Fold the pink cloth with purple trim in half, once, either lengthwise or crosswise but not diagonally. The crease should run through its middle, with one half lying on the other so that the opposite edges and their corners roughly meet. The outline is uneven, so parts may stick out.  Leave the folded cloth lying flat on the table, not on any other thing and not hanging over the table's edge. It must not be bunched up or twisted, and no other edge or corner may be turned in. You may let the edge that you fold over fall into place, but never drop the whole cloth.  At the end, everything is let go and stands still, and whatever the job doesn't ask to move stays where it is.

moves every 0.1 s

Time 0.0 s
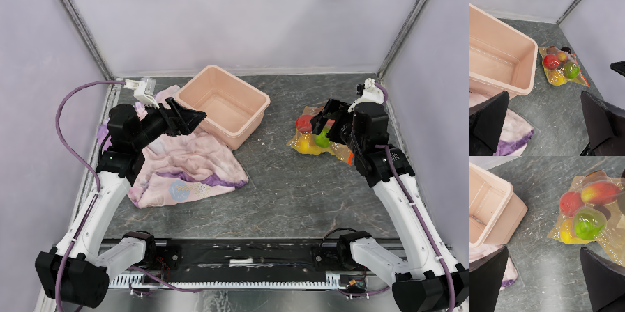C562 R565670366489545589593536493085 L471659369564512576567443453085

L485503495497497501495
L469507490494494502495
L446513481490488505488
L430517472487485506491
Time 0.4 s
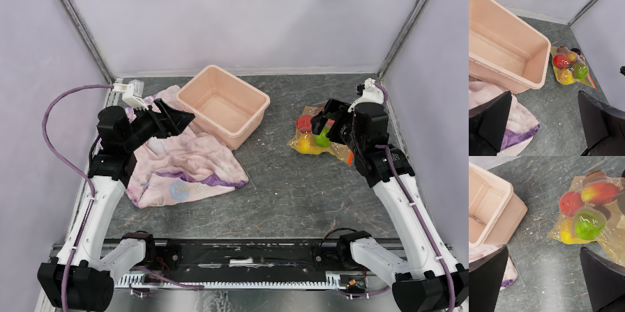C562 R565670366489545589593536493085 L460661368555518582573442464076

L424527465483484508484
L424536462479484508490
L428546462477485508483
L432548461476485508489
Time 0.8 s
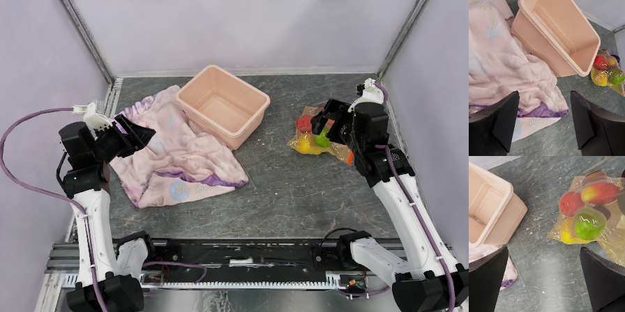C562 R565670366489545589593536493085 L431673359530538587582443497057

L438551463477485509481
L442555466477485509488
L447563471477484509484
L448574473476482510491
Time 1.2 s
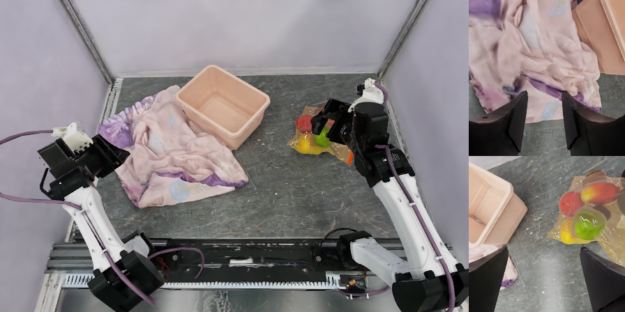C562 R565670366489545589593536493085 L412689350509559580584452526038

L456576476477482509493
L459570481480482510500
L464556489485484511500
L466546494489485512500
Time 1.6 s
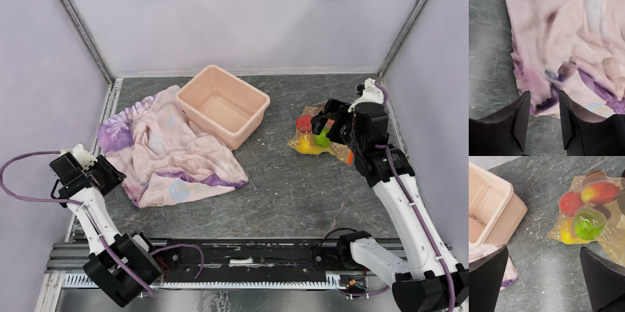C562 R565670366489545589593536493085 L403712343494576564580465549034

L474526499494489510500
L482511503498493507500
L488499506501496505500
L494497506502498503500
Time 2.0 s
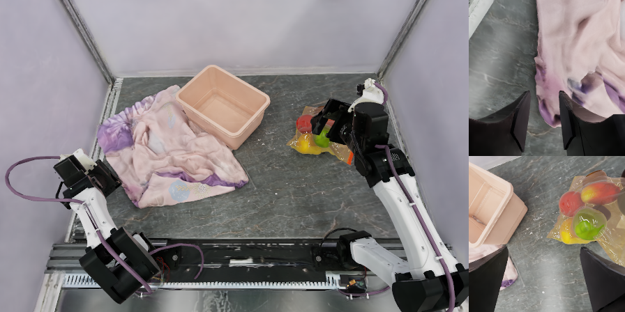C562 R565670366489545589593536493085 L398717342484579560578473557034

L497498505
L499498504
L499499503
L500499502
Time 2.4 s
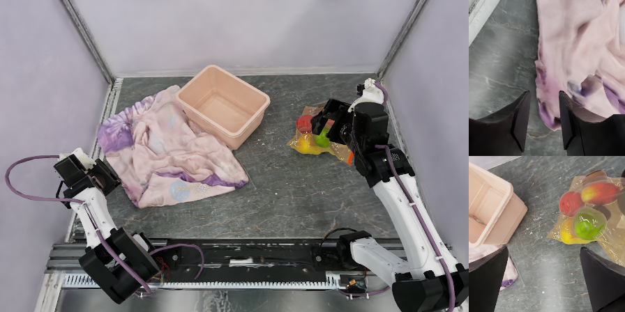C562 R565670366489545589593536493085 L397717343482578560578473557034

hold
hold
hold
hold
L502512504
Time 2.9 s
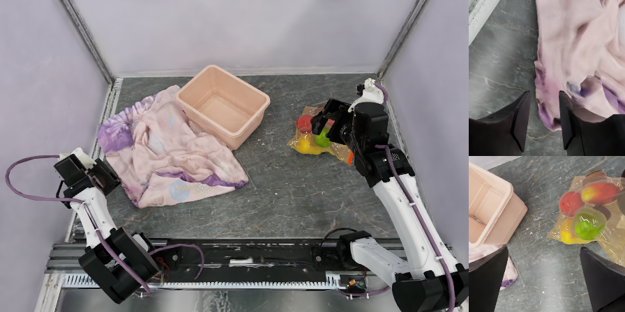C562 R565670366489545589593536493085 L398717343482578561578473557034

L505525508500501500500
L505535508
L503536506
L497527506
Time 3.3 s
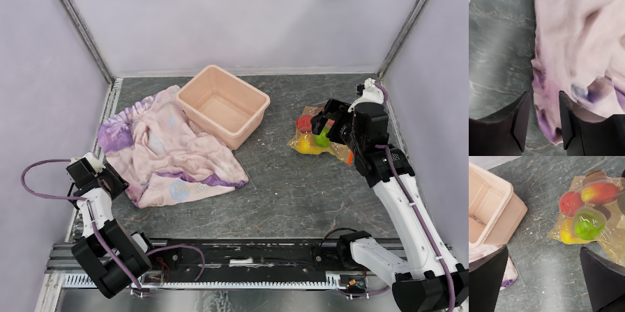C562 R565670366489545589593536493085 L401728343486580558578473557034

L495520507504500503500
L494515507504500503500
L495513506503501503500
L496507505502501502500
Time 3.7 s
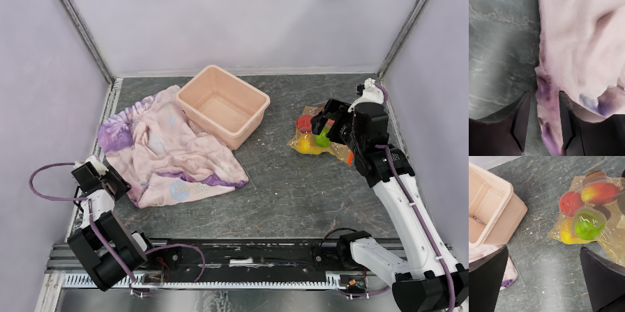C562 R565670366489545589593536493085 L399733345484578560578473556034

L498504502
L500503499500500500466
L501503498500500500466
L501503498500500500479
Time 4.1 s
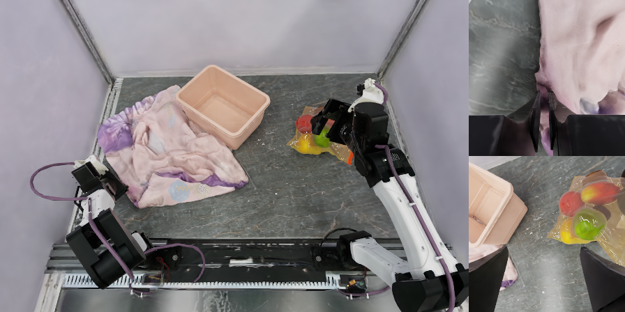C562 R565670366489545589593536493085 L399734346483578561578473556009

L501503498500501500492
L501502498500501500492
L501501498500501500492
L502501498
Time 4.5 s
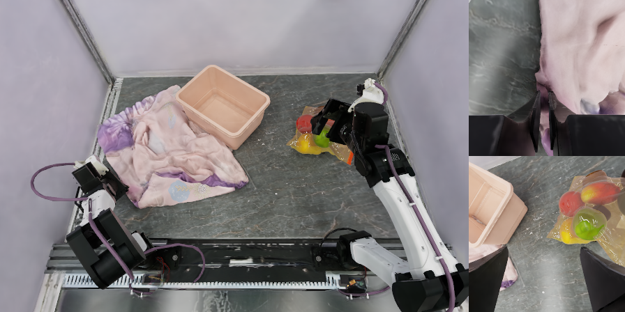C562 R565670366489545589593536493085 L399734346483577561578473556009

L502501498
L502501498
L502501498
L502501499
L502501499
L502501499
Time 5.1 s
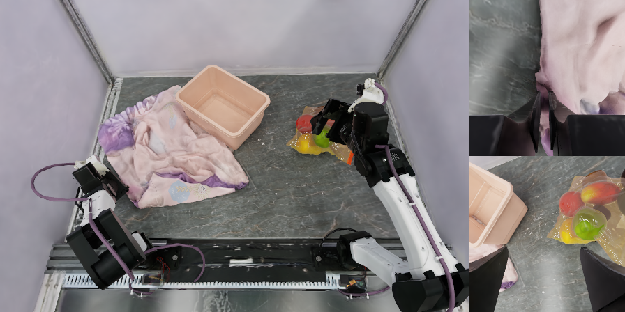C562 R565670366489545589593536493085 L399734346483577562579473555009

L501501498
L501501498
L501501498
hold
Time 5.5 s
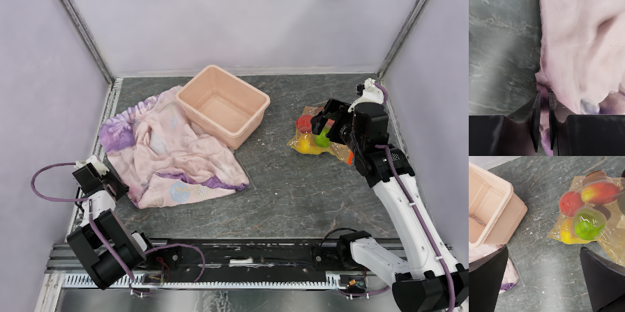C562 R565670366489545589593536493085 L399734346484577562579473555009

hold
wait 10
L498490500498500501508
L497480500497500502500
L494466501496500504500
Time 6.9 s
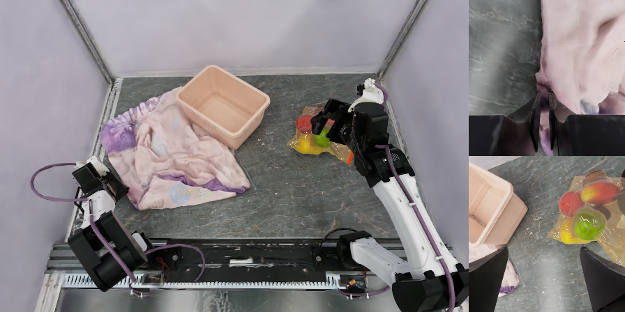C562 R565670366489545589593536493085 L400734344484578560579473555009

L490454504497500506500
L485442510499502509500
L482437512499503510500
L481436513498504510500
